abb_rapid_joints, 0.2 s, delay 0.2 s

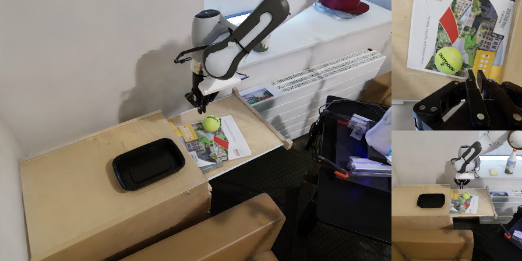R joints 21 36 -15 -110 20 144 31, 624 79 90, 2 4 -100, 64 77 4, 13. Camera 376 780 762, 25 -64 -72, -93 -36 0
MoveAbsJ [21.5,35.7,-15.1,-109.8,19.5,144.4,31.2], vmax, fine, tool0;
g_MoveTo 12.6;

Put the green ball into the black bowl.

MoveAbsJ [20.8,35.8,-15.7,-114.4,18.3,148.2,30.5], vmax, fine, tool0;
g_MoveTo 73.5;
